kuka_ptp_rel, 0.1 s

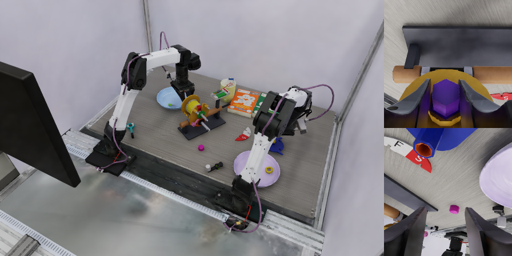R joints -13 109 88 -68 -19 49, 345 -297 120, 9 32 -94, -87 -44 -23, 39. L joints -22 122 113 -82 0 -83, 360 119 132, 0 0 -100, 87 -49 0, 24. Camera -623 -412 1006, 65 33 -69, 45 -89 0

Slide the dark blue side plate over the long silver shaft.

R: PTP_REL {A1 0.01, A2 3.04, A3 3.04, A4 -1.23, A5 0.09, A6 1.16}
R: GRIP(39.3)
L: GRIP(0.0)
